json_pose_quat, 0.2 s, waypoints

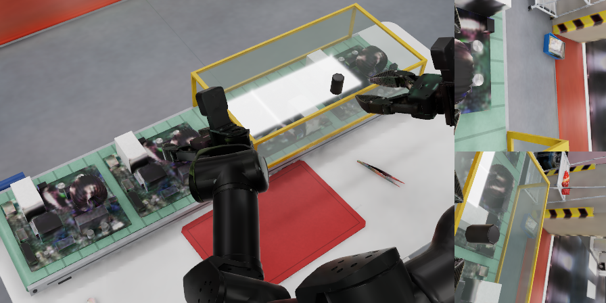R 537 -220 185, 84 38 -38, 42 -91 1, 58. L 689 136 77, 83 11 -55, 7 -99 -9, 77. Camera -175 512 1128, 57 -32 -76, -49 -87 0
{"right": {"position": [0.537, -0.220, 0.185], "rotation": [0.116, -0.810, -0.180, -0.545], "gripper": 0.058}, "left": {"position": [0.689, 0.136, 0.077], "rotation": [0.055, -0.881, -0.012, -0.469], "gripper": 0.077}}

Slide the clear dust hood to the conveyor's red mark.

{"right": {"rotation": [0.117, -0.810, -0.180, -0.545], "gripper": 0.059}, "left": {"position": [0.684, 0.139, 0.066], "rotation": [0.059, -0.887, -0.004, -0.458], "gripper": 0.084}}
